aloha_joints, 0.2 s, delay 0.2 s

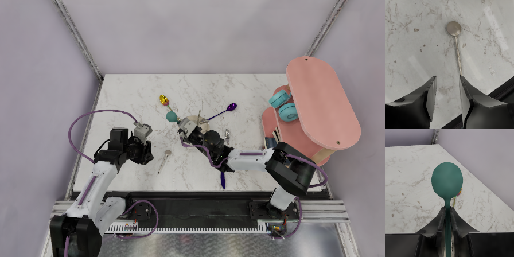R joints 56 98 46 53 10 -22, 307 83 210, 69 72 3, 67 -65 36, 7. L joints -5 53 33 -34 25 14, 212 222 102, 48 -47 -74, -50 -84 21, 30. Camera -144 24 956, 50 1 -87, 0 -100 -1
[-0.086, 0.925, 0.572, -0.598, 0.441, 0.239, 0.35, 0.978, 1.706, 0.806, 0.918, 0.181, -0.393, 0.08]

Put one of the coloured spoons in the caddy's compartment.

[-0.086, 0.925, 0.572, -0.598, 0.446, 0.239, 0.36, 0.979, 1.825, 0.698, 1.195, 0.186, -0.396, 0.00]
